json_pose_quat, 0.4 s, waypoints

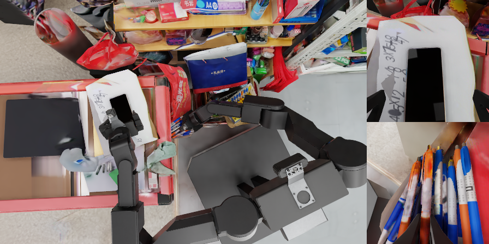R 368 215 259, -6 64 -77, 98 16 7, 11. L 482 421 625, 68 -12 -72, -13 -99 4, 99. Camera 289 255 1654, 7 -4 -100, -43 -90 0
{"right": {"position": [0.368, 0.215, 0.259], "rotation": [0.239, -0.599, -0.725, -0.243], "gripper": 0.011}, "left": {"position": [0.482, 0.421, 0.625], "rotation": [0.042, 0.926, -0.054, 0.371], "gripper": 0.099}}

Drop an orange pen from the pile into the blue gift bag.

{"right": {"position": [0.374, 0.211, 0.260], "rotation": [0.237, -0.601, -0.724, -0.243]}, "left": {"rotation": [0.042, 0.926, -0.055, 0.372], "gripper": 0.100}}
